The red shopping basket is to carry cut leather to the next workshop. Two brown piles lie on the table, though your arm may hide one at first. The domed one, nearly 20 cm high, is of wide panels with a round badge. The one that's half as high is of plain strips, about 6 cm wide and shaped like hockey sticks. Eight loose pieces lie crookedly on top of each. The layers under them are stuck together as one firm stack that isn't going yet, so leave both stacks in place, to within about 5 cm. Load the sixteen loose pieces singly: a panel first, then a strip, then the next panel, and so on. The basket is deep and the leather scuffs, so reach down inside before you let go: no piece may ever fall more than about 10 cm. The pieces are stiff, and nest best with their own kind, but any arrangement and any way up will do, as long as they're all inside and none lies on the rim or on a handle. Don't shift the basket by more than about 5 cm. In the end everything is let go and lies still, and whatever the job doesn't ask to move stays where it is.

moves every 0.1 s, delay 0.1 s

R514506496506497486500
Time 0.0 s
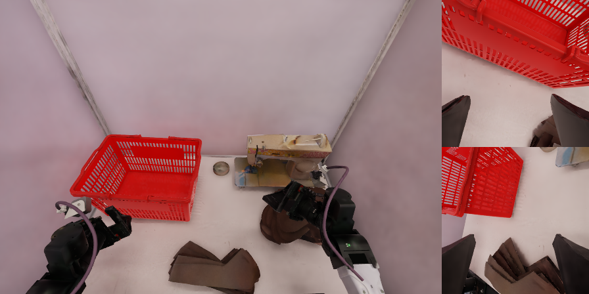C545 R541648340450533580571568516086 L415654325486538592592472526087

R528513492511493472500
R540514490516492463500
R543511488518491460500
R541506487519489459500
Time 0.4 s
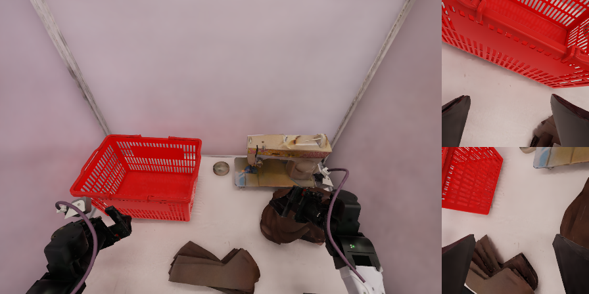C545 R550652339456538581583551521086 L415654325486538592592472526087

R540504488519488458500
R540504489518488458500
R540503490517488458500
R538503489516488457500
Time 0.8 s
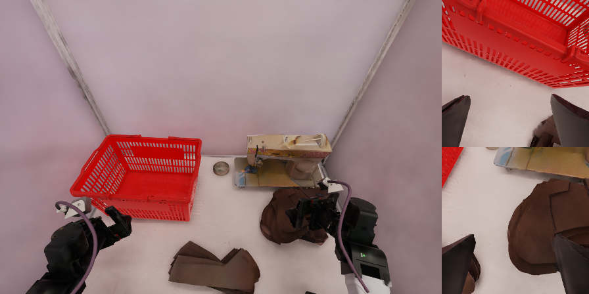C545 R566655336469540586595508531086 L415654325486538592592472526087

R537504490515488457500
R535505490513489459500
R534507490511491461500
R527507492508493470500
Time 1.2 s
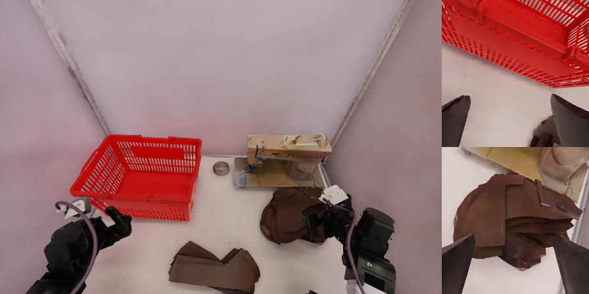C545 R579656333481539590589468533086 L415654325486538592592472526087

R520506493505494477500
R509503496503494486500
R501501498502494492500
R496502499501495497500
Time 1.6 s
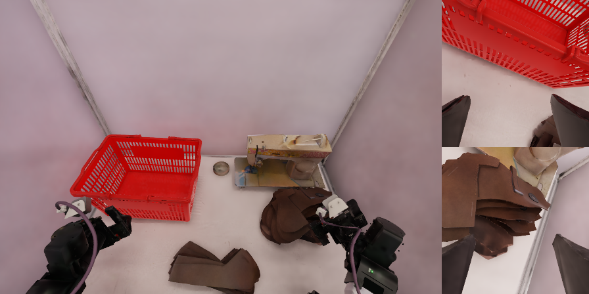C545 R585656331487538591580450532086 L415654325486538592592472526087

R495503499500496499500
R495503499500497500500
R496502499500497500500
R496502499
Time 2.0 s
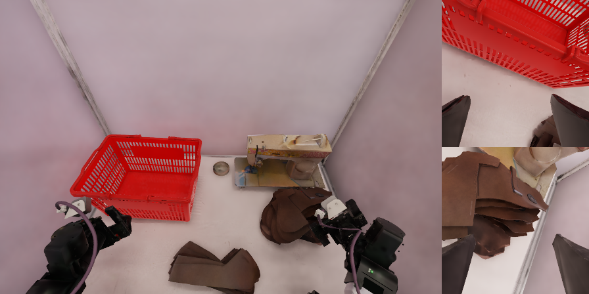C545 R585656331486538591579449533086 L415654325486538592592472526087

R497501500
hold
hold
hold
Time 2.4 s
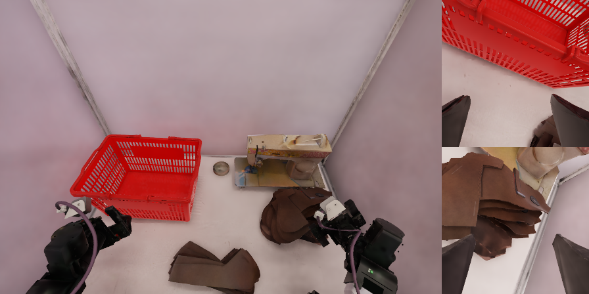C545 R584657331484538591579449535086 L415654325486538592592472526087

hold
R511506510497494487500
R521512520494488474500
R528517530491484467500
R532516533490483464500
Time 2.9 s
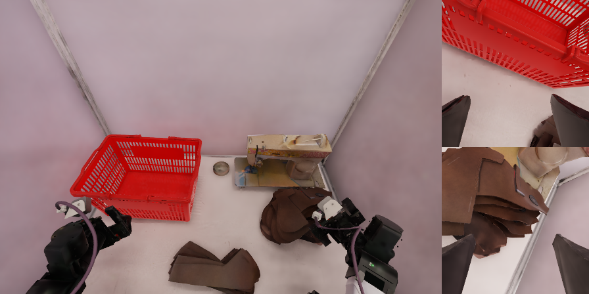C545 R587660333482544588571444542086 L415654325486538592592472526087

R532509533492482462460
R533506532493482461460
R533506532493481461460
R533510533492481462477
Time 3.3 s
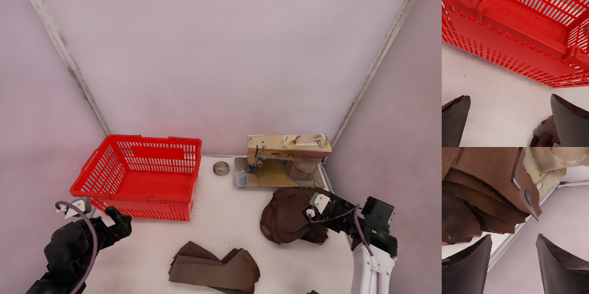C545 R596669345481561577540433563044 L415654325486538592592472526087

R531511532492482465482
R529511530492483467492
R524505526495486473500
R520501522496489479500
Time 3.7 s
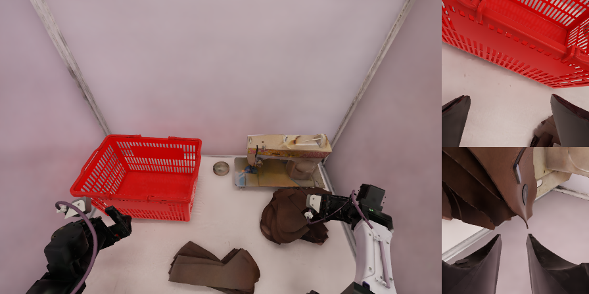C545 R602676352484572568513434574026 L415654325486538592592472526087

R515495515499494485500
R511490511501497489500
R507489507502499492500
R506489506502500494500
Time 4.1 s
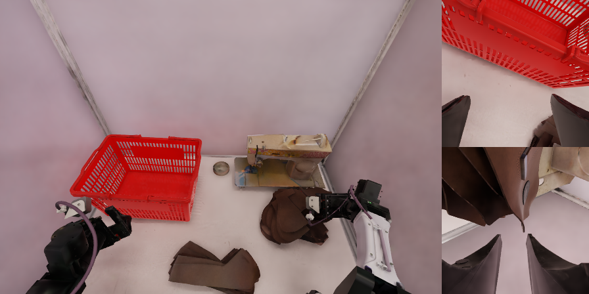C545 R605678355487576564500436576026 L415654325486538592592472526087

R505489506502500495500
R505489506502500495500
R504490506502501496500
R503494504501501497500
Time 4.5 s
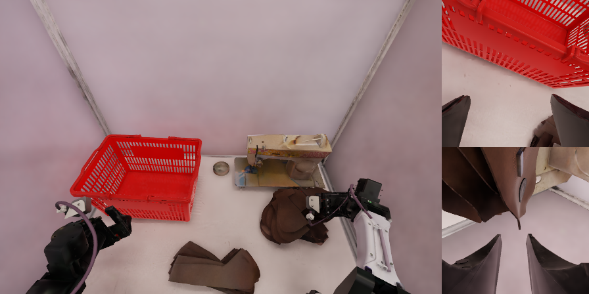C545 R606676356489576565498435576026 L415654325486538592592472526087

R502497502
R502499501
hold
hold
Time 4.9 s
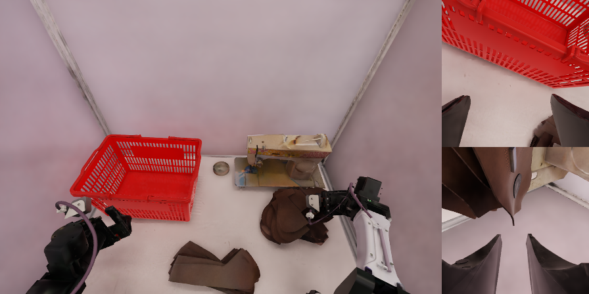C545 R607675356491576565496435576026 L415654325486538592592472526087

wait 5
R498502501
R497504503
R496505504
R495507504
R497507501
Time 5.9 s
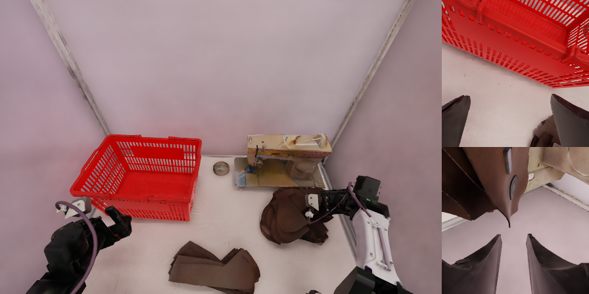C545 R606675358491575566495434575026 L415654325486538592592472526087

R499507499
R499507497
R499508497
R499508497
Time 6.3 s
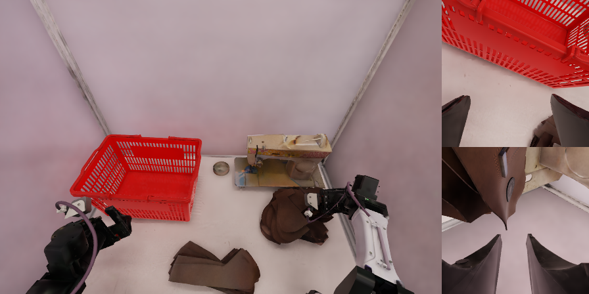C545 R606675359491574566495433574026 L415654325486538592592472526087

R499508497
R498509499
R498509502
R498508506
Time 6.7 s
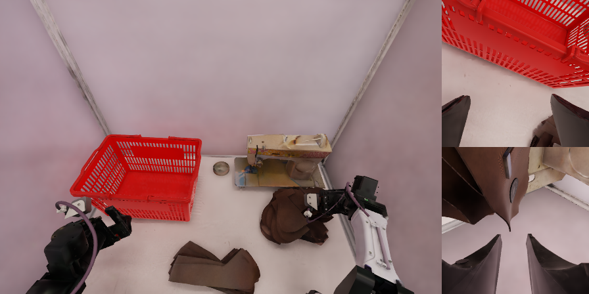C545 R606676358491575565496434575026 L415654325486538592592472526087

R498507509
R499507510
R499507510
R500506509
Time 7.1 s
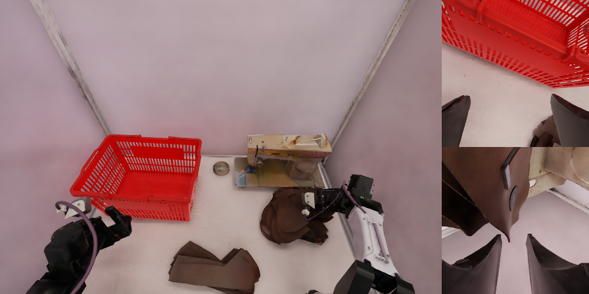C545 R605679361491576565496435576026 L415654325486538592592472526087

R500505508
R500503505
R500502503
R500501501501500500494
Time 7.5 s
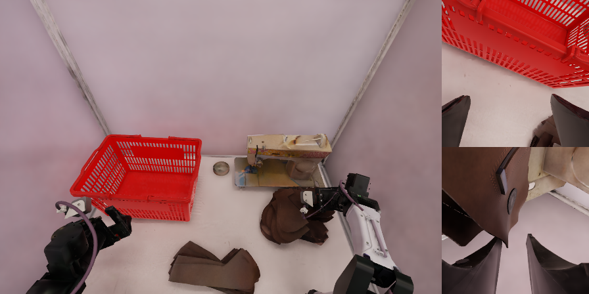C545 R605680363491576565497435576026 L415654325486538592592472526087

R500501501500500500494
R500501500500500500495
hold
hold
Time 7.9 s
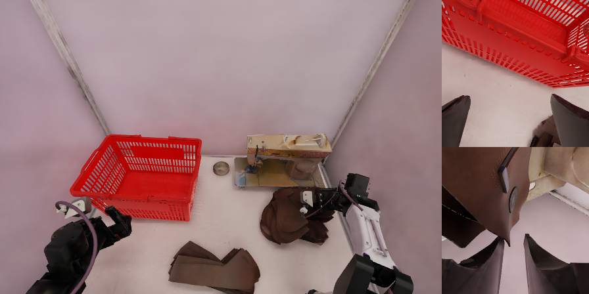C545 R605680363491576565497435576020 L415654325486538592592472526087

hold
R500500500500499500480
R500500500500499500480
R500500500500499500488
hold
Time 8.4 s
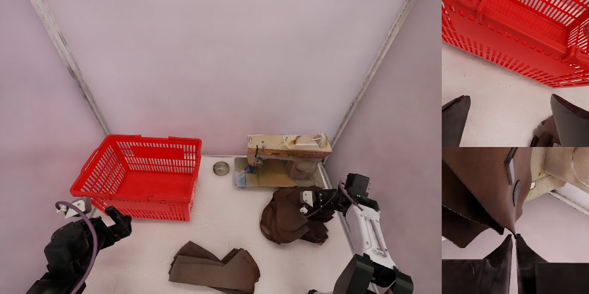C545 R605680363491576565497435576002 L415654325486538592592472526087

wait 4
R499493499
R499486497
R499480496
R499474495
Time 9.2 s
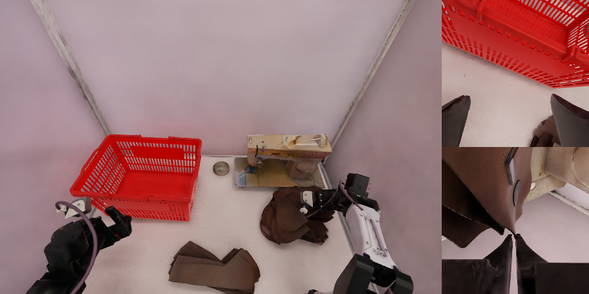C545 R605680363491576564496435576002 L415654325486538592592472526087

R500477496
R500483496
R499488496
R499489497
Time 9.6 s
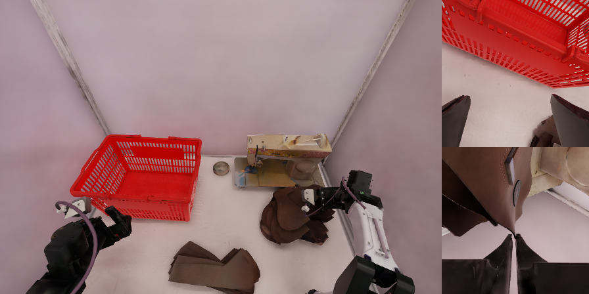C545 R605677363491577564496436577002 L415654325486538592592472526087

R500488498
R500487499
R500487499503500500499
R499489500503500500499
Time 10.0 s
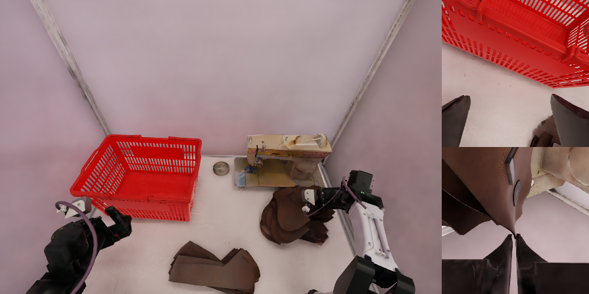C545 R605676362491577563496436577002 L415654325486538592592472526087

R499492500
R499496500
hold
hold
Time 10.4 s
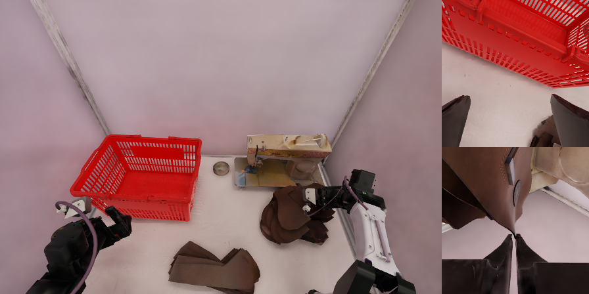C545 R605674362491575565496435575002 L415654325486538592592472526087

hold
R502506498500501500499
R504512495501502500499
R504515493501503500499
R504519493501503500499
R503515497
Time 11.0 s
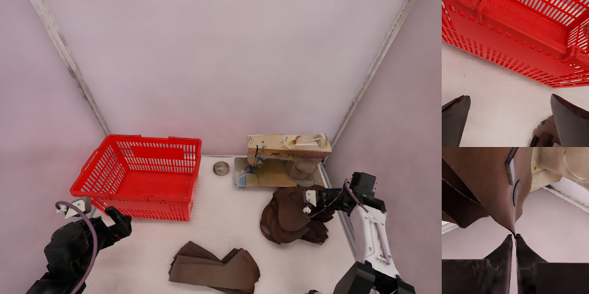C545 R605675360491575565497434575002 L415654325486538592592472526087

R503512499
R503508500
R502507500
R501505502501502500525
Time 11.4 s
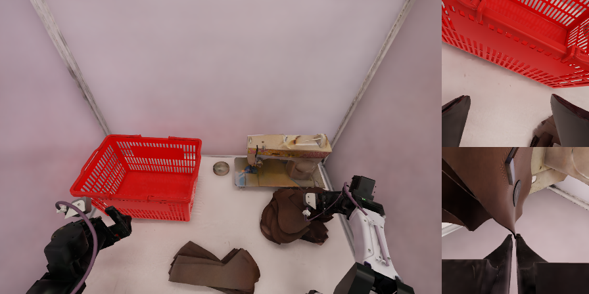C545 R606677360492575566497434575002 L415654325486538592592472526087

R500504503501501500525
R500504503501501500521
R499505502
R498507503
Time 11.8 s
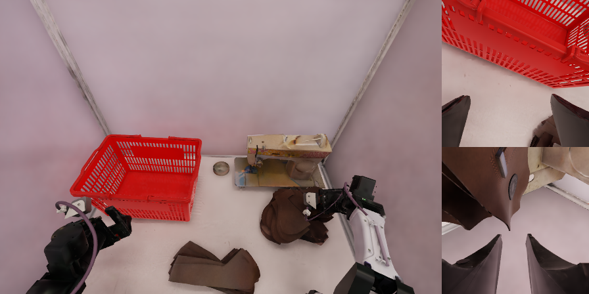C545 R606677360493574566497433574025 L415654325486538592592472526087

R498509505499500501500
R497511507
R497512508498499501500
R497514509
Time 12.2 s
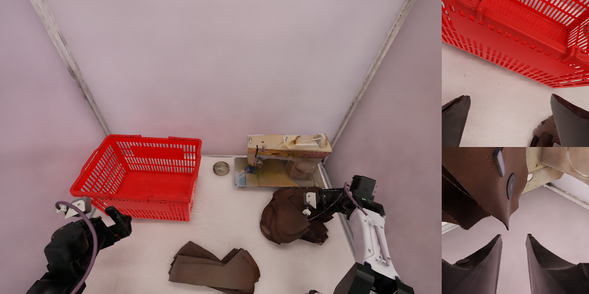C545 R607677360493574567497433574025 L415654325486538592592472526087

R496515510497498501500
R496512510
R497510508
R498507507
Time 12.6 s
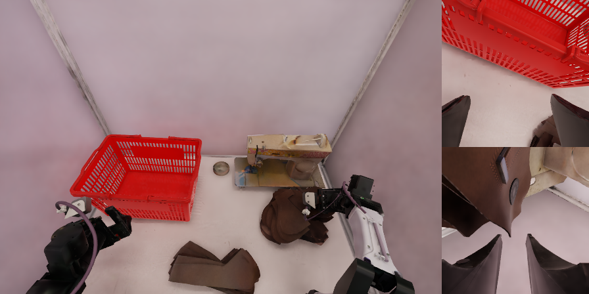C545 R606679361492575565497434575025 L415654325486538592592472526087

R498506506
R498506506
R498506506
R499506506
R500504504
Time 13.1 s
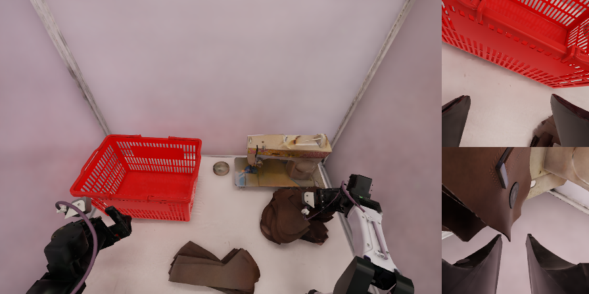C545 R605680362491575565496435576025 L415654325486538592592472526087

R501501502
hold
hold
hold
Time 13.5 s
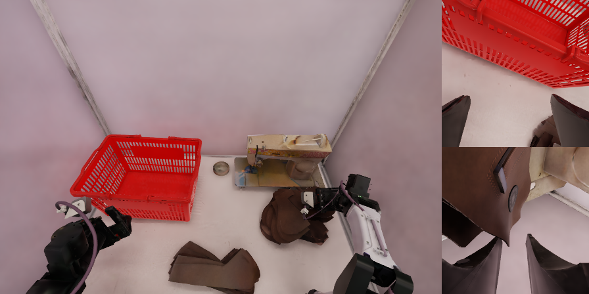C545 R605680363490575565496434575025 L415654325486538592592472526087

hold
R501500499500501500494
R501500499500501500494
hold
hold
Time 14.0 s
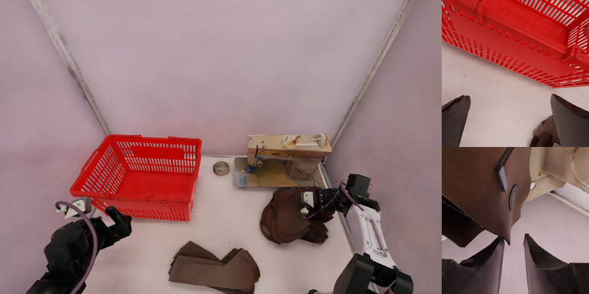C545 R605680363490575565496434575020 L415654325486538592592472526087

hold
hold
R500501500500501500492
R500501501500500500492
R500502501500500500482
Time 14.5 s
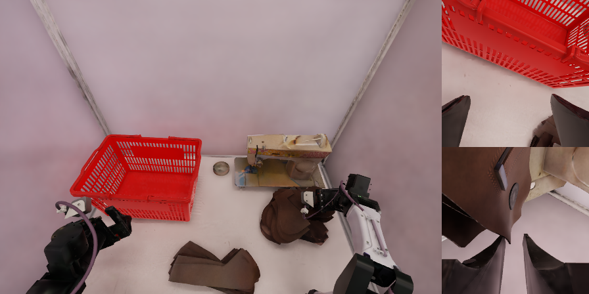C545 R605680363491575565497434575015 L415654325486538592592472526087

R500502500500500500487
R500502500500500500493
R500502500
R500502500
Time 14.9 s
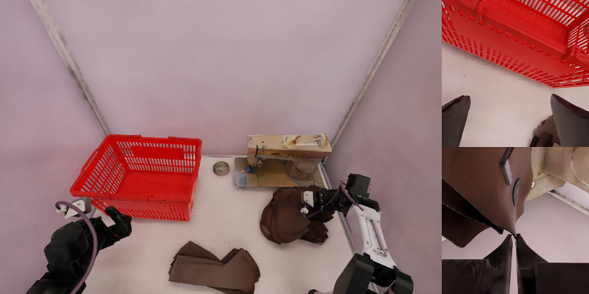C545 R606680363491575565497434575002 L415654325486538592592472526087

R500502500
hold
R500502500
R500497498
R500491497
R501483495
R501476492
R501477493
R499483493
R498490492
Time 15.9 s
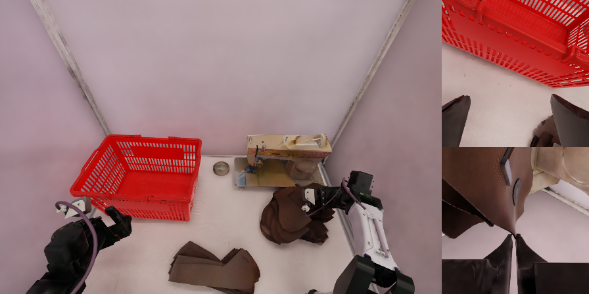C545 R606676364491575566496434575002 L415654325486538592592472526087

R498492492
R499491493
R500490495
R500492497
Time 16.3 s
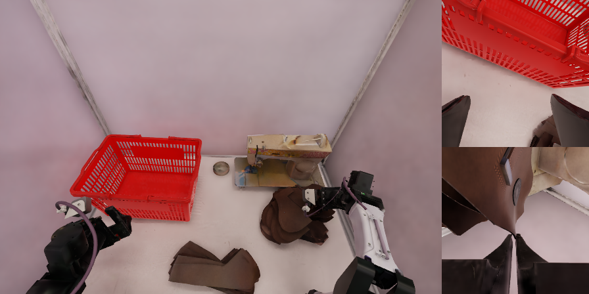C545 R605676362491576565497435576002 L415654325486538592592472526087

R500496499
hold
R499502501
hold
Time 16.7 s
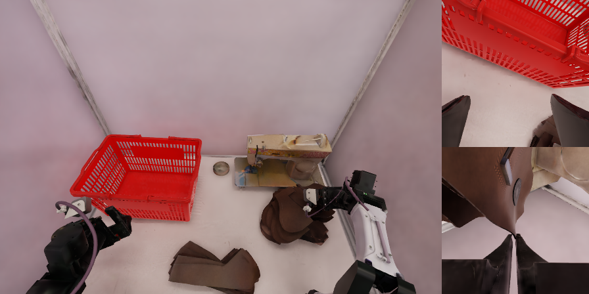C545 R605674361491575565497434575002 L415654325486538592592472526087

hold
hold
R500501501499501501499 L522499507504501489500
R501501501499502502499 L544497514507502478500
R502500502499503503499 L568497518509505470500
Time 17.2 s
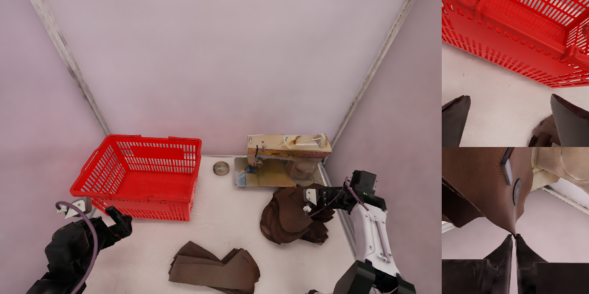C545 R605673362491575565496434575002 L421655325492538592592467522087

R503500502498503504499 L576495520509504466500
R503502502497504505499 L578493519509501464500
R503504501496505506499 L580490518509500463500
R503507501495505507499 L581487514508499462500
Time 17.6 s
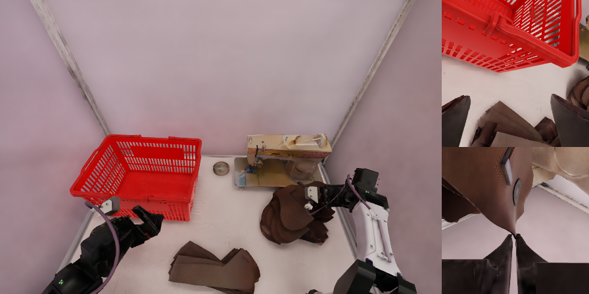C545 R607671363491575566498434575002 L448658328515535592581442509087

R503507500495505507499 L582484512508498461500
R503507501495506507499 L582482508507498460500
R502507500495506507499 L583482505507497459500
R502507500495506507499 L582482502506497459460
